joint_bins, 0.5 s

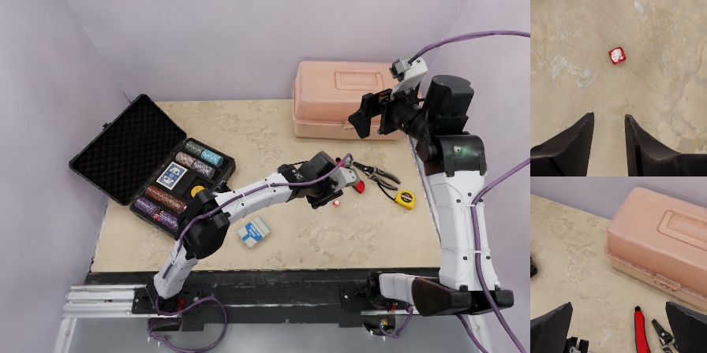R joints 0 77 98 -44 -23 -9, 374 -240 394, 85 39 -37, 42 -91 0, 90. L joints -57 128 107 -31 9 14, 288 -171 81, 18 -60 -78, -96 -28 -1, 30. Camera -83 7 925, 47 0 -88, -1 -100 -1

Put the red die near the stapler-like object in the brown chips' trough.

128 128 128 128 128 128 255 122 145 144 138 119 112 86
